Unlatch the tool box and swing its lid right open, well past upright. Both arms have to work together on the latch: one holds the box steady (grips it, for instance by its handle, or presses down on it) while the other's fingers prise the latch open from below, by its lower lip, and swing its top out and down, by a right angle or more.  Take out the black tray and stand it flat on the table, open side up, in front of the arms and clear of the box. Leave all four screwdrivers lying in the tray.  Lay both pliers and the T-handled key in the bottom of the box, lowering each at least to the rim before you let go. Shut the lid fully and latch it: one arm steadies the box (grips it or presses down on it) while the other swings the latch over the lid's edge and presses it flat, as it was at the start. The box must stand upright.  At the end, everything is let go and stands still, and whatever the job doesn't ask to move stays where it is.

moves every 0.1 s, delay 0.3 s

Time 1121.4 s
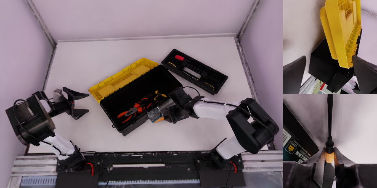C559 R520734355476593529532536412018 L425719370566543561517412543088

R502503499
R502503499
R502503499
R502503499
R502503498
R502503499
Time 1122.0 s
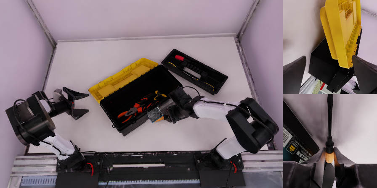C559 R520734356476592530531536412018 L425719370566543561517412543088

R502503499
R502503499
R502503498
R502503498
R502503499
R502503499
R502503498
R502503498
R502503498
R502503498
R502503498
R502503498
R502503498
R513501498
R523498497
R532495497
R538492495
R540483496498494498490
R539474496499488498490
R537465500499484499490
R532457505501481499490
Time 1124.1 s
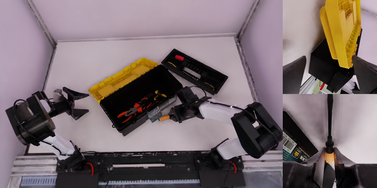C559 R531734356479593531529536411018 L425719370566543561517412543088

R525456511502477500490
R521460511503474499490
R515469508502470498490
R511476507501468497490
R508480508501467497490
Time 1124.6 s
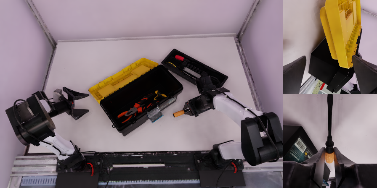C559 R548723361482594528545533417018 L425719370566543561517412543088

R508480510502467497490
R509479514503468497490
R509478516504468497490
R510479517504468497490
R511479517504469497490
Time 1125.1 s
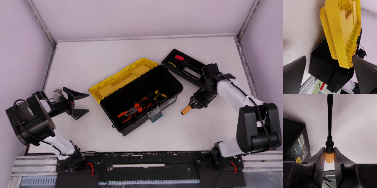C559 R552720366482596520573527437018 L425719370566543561517412543088

R512480518504469497490
R512480518503469496490
R513480518503469496490
R514481518503470495490
R515482518504470495490
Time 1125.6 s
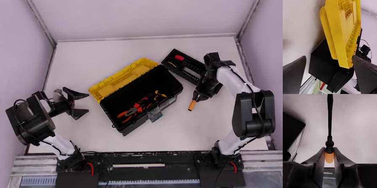C559 R556716372483597517590522463018 L425719370566543561517412543088

R516482518504470495490
R516483519504470495490
R517483519504470495490
R518484520503471494490
R519484521503471494490
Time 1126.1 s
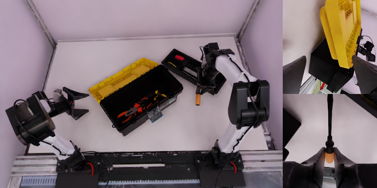C559 R560714379485598513599515497018 L425719370566543561517412543088

R522485527503471494490
R525486532503471494490
R528487535503470495490
R528488536503470494490
R528489535503470494490
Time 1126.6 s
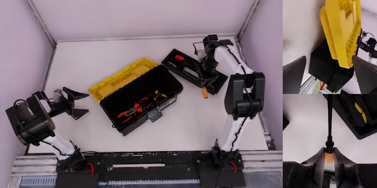C559 R566712389490599512595506529018 L425719370566543561517412543088

R527489535503470494490
R520489524502478497490
R519490522502479497490
R517490518502481498490
R516489521503481498490
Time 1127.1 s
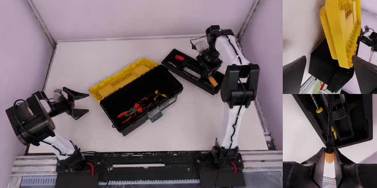C559 R576713404495599512580497560018 L425719370566543561517412543088

R512489516502486499490
R510491514502489499490
R507491512502491500490
R506492513502492501490
R506492512502493501490
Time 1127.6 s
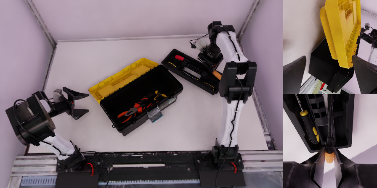C559 R580713410498599512569493572018 L425719370566543561517412543088

R506492512502494501490
R506491510502495501490
R506491510502495501490
R505490509502496501490
R504490506502497502490
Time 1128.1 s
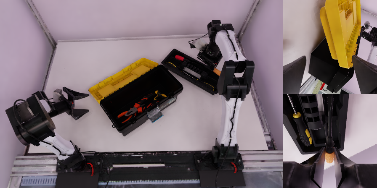C559 R581715414499599512563492577018 L425719370566543561517412543088

R504490503501498502490
R503489501501499502490
R503489502502499503490
R503489502502500503490
R502489502502500503490
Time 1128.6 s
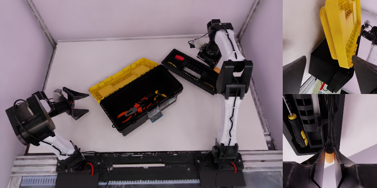C559 R582715416499599512561491579018 L425719370566543561517412543088

R502489502502500503490
R501489502502500503490
R501489502502500503490
R502489502502500503490
R501489502502500503490
R501489502502500503490
R501489502502500503490
R501489502502500503490
R501489502502500503490
R502491502502500502490
R501494500
R499497499
R497498499
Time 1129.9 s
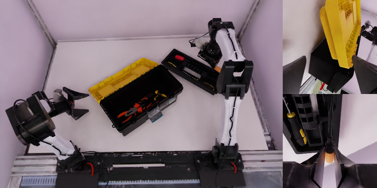C559 R583713416499599513561490579018 L425719370566543561517412543088

R496498500
R497498500
R496498500
R496498500
R496498500
R497498500
R496508499495498503490
R496516498491498503490
R496519497489498503490
R497524493489498503490
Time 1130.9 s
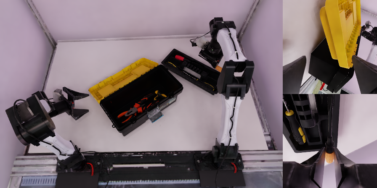C559 R584713416499599512561491579018 L425719370566543561517412543088

R497520490490499502490
R497513492493499502490
R497508496496499502490
R497509497498499502490
R497510498
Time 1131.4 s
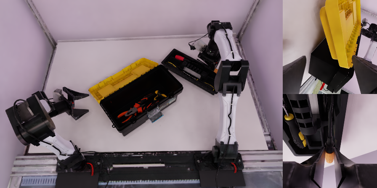C559 R583720416498600501560500580018 L425719370566543561517412543088

R497511498
R498511499
R498509501
R498506502
R498503501
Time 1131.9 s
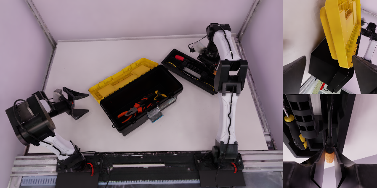C559 R583723415498600498559503580018 L425719370566543561517412543088

R498501502
R498500501
R498500500
R498500500
R498500500
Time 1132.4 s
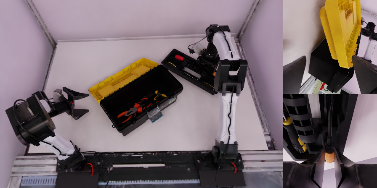C559 R583725415498600499559503581018 L425719370566543561517412543088

R498499500
R498499500
R498498501
R498497501
R499497501
R499497501
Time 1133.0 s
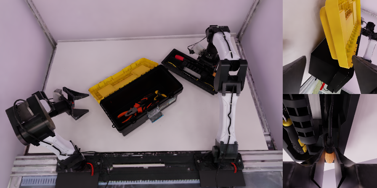C559 R583726415497600498559503581018 L425719370566543561517412543088

R499497501
R499497501
R499497501
R499496501
R499497501
R499497501
R499497501
R499497500
R499496500
R499497500
R500495501
R500495501
R500495501501500500514
R500495501501500500511
R500495501501500500510
R500495501
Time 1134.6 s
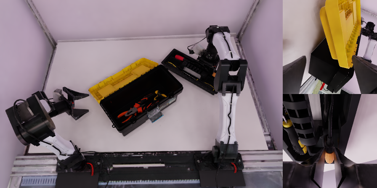C559 R583726415496600498559503581018 L425719370566543561517412543088

R500495501
R500495501
R500495501
R500495501
R500482500502500500500
R499469498503501500500
R494456493510502499500
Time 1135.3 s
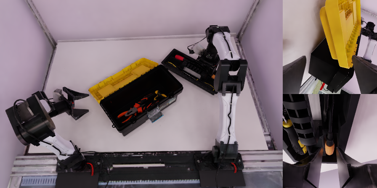C559 R583726415497600499559503581029 L425719370566543561517412543088

R488449486516504499500
R476451484519510499481
R466455496522516500481
R467474509519515500486
R462491508514516502489
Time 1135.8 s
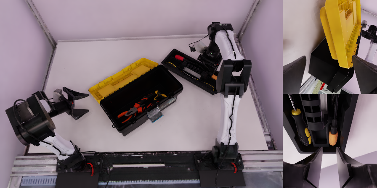C559 R581710409497599510563495578017 L425719370566543561517412543088

R463499503510519503490
R468498500509518502495
R464486500513519504500
R462478500516520505500
R467480500515519505500
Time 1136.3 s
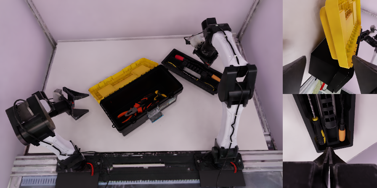C559 R568705408496597522573488567000 L425719370566543561517412543088

R465480499515519506500
R463482498514520508500
R469488498512518507500
R466485497512519509500
R465483497514520511500
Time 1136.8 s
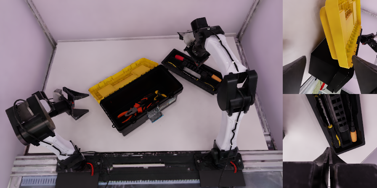C559 R555697405495593536585485551000 L425719370566543561517412543088

R471486498512517510500
R467483496513517512500
R465481496514518514500
R472487498511516512500
R468485495512517514500
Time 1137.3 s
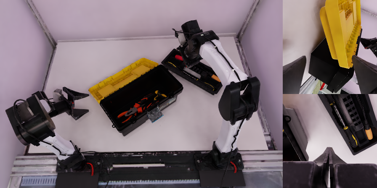C559 R543690400491587548594492534000 L425719370566543561517412543088

R466483495512518516500
R473489497510516513500
R469489495511515516500
R469492495512517518500
R466499491511518522500
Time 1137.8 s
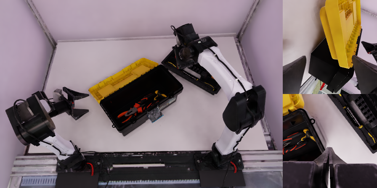C559 R533685394486582556598503520000 L425719370566543561517412543088

R460498489512518524500
R461497491512518527500
R462497492512519528500
R465497492511518529500
R466496491510517530500
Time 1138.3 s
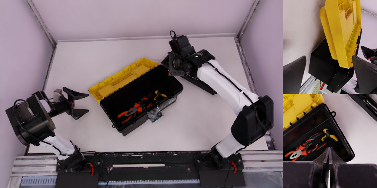C559 R522685386478574563597523507000 L425719370566543561517412543088

R468494490509517531500
R470493489508516532500
R472493488507515533500
R474493487505514533500
R477494486504514533500
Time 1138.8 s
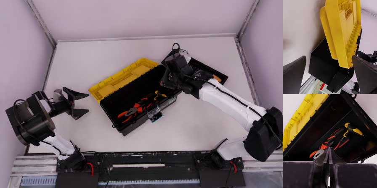C559 R512688376467563570586550495000 L425719370566543561517412543088

R478495485504513533500
R481497484503512534500
R484497484502511534500
R488493493502510527500
R490491494501509525500
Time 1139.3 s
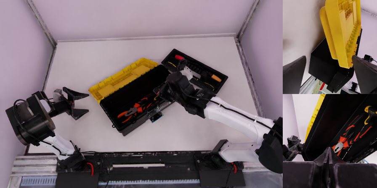C559 R506690365455551574562577485000 L425719370566543561517412543088

R491490495501508524500
R493496491500507522500
R495497494501506517500
R495495496501506516500
R496495498502505515500
